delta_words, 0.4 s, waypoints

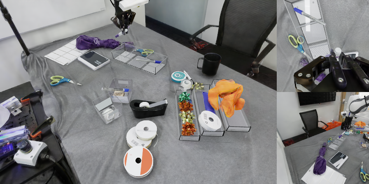R -96 387 888, -4 100 7, -80 1 -60, 15. Camera 612, -5 67 74, 100 7 0

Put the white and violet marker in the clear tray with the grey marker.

R right 23 down 86 away 79 tipnear 1 ccw 16 close 14
